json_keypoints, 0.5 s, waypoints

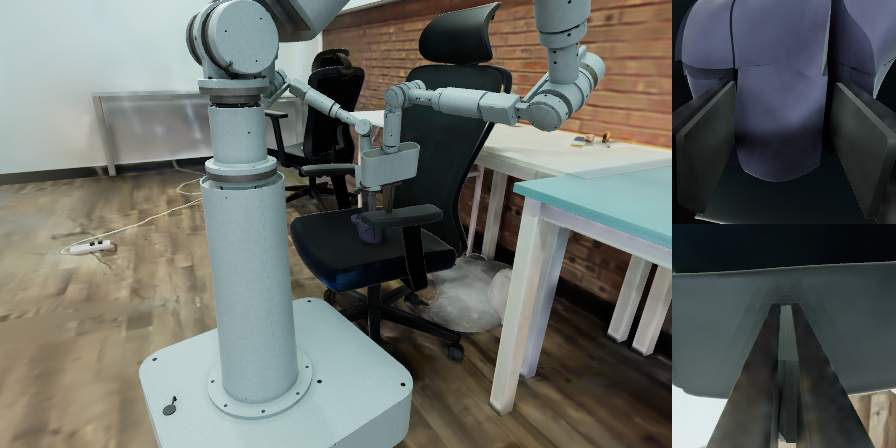R 230 50 689, 16 18 -97, 97 -23 11, 0. L 389 313 552, -6 -20 -98, 30 93 -21, 48. Camera -488 -717 1066, 53 76 -38, 82 -58 0
{"right": {"points": [211.1, 28.4, 805.4, 220.4, 52.0, 687.6, 239.7, 47.3, 689.9]}, "left": {"points": [396.5, 336.5, 668.9, 399.1, 344.1, 544.5, 379.0, 280.9, 558.7]}}

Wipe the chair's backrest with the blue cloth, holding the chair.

{"right": {"points": [210.9, 28.6, 805.4, 220.2, 52.2, 687.7, 239.5, 47.5, 690.0]}, "left": {"points": [385.2, 307.2, 664.7, 395.9, 337.9, 544.4, 374.8, 274.2, 545.0]}}
